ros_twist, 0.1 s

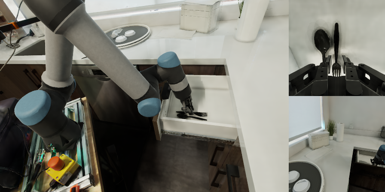R 99 -587 -120, -11 -32 -94, 95 -30 0, 23. Camera -351 -446 420, 73 10 -67, -1 -99 -16

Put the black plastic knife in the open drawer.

twist: {linear: {x: 0.002, y: -0.001, z: 0.041}, angular: {x: 0.00, y: 0.00, z: 0.00}}
gripper: {position: 0.023}
